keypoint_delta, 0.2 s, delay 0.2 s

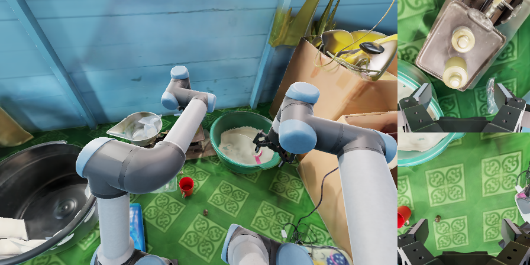R 271 568 381, -3 100 -4, 76 -1 -65, 85. L -47 696 757, 11 98 14, -69 -3 72, 72. Camera 1008, 1 75 66, 100 -1 0

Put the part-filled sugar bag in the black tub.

R500500500 L368416419477479535465514519
